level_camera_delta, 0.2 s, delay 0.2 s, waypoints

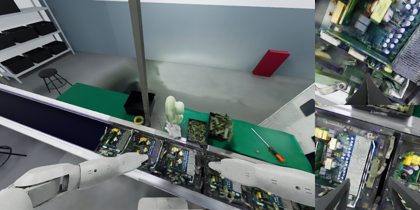R 301 829 220, 2 93 37, 100 0 -4, 60. L -99 922 228, -4 98 17, 98 0 22, 0. Base. Camera 968, 0 75 66, 100 0 0

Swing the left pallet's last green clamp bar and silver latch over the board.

R501500499499501499501 L500470490499500501500 B500500501
